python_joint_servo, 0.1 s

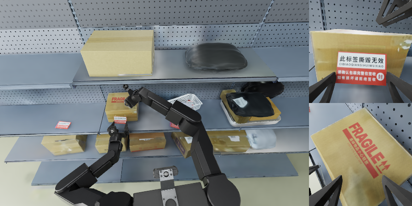R joints -91 -1 74 -51 -80 -1 61, 745 135 158, 44 51 -74, 76 -65 0, 67. L joints 44 -49 -63 112 63 44 7, 648 213 60, 98 -19 11, -20 -98 6, 84. Torso joints 40. Base. Camera -4 64 925, 67 -9 -73, -15 -99 -2
right.servo_j([-1.585, -0.023, 1.288, -0.886, -1.391, -0.022, 1.059])
right.gripper.move(0.067)
left.servo_j([0.772, -0.847, -1.096, 1.954, 1.107, 0.775, 0.126])
left.gripper.move(0.084)
torso.move(0.040)
base.move(0.000, 0.000, 0.000)

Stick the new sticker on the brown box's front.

right.servo_j([-1.583, -0.023, 1.288, -0.880, -1.390, 0.007, 1.051])
right.gripper.move(0.068)
left.servo_j([0.772, -0.846, -1.096, 1.953, 1.107, 0.775, 0.126])
left.gripper.move(0.080)
base.move(0.000, 0.000, -0.001)
